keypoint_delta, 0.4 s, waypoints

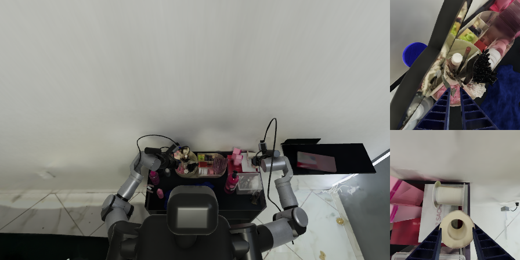R 398 1253 622, -4 82 57, 100 0 7, 44. L -84 1264 613, 55 74 38, 69 -14 -71, 17. Camera 1412, 1 83 56, 100 -1 0

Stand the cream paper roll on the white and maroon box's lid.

R500500500507500501494500500 L488483491498501501504500495
